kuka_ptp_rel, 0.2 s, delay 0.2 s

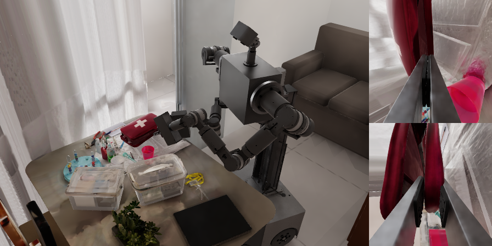R joints 96 -113 30 67 -86 -87 -1, 417 -182 95, 90 -41 -16, -15 5 -99, 14. L joints -125 -103 149 -89 -22 66 84, 471 -74 136, 33 -70 -63, -29 56 -77, 0. Camera 795 1238 1120, -28 -77 -56, -94 34 0

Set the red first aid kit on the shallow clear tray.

R: PTP_REL {A1 -0.29, A2 -0.95, A3 1.44, A4 1.43, A5 2.41, A6 0.77, A7 -2.44}
R: GRIP(29.1)
L: PTP_REL {A1 0.44, A2 -0.29, A3 0.20, A4 1.07, A5 0.36, A6 -1.03, A7 0.18}
